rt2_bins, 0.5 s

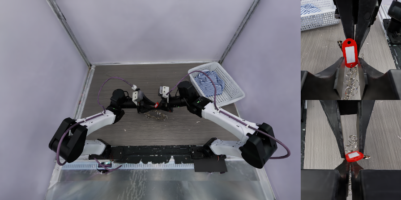R 215 -9 196, 8 92 -39, 100 -9 0, 2. L 219 11 205, 0 -100 -1, -100 0 1, 23. Camera -113 15 856, 49 2 -87, 0 -100 -3

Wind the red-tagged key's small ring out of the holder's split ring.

0 128 128 128 128 128 128 255 127 128 128 128 129 128 156
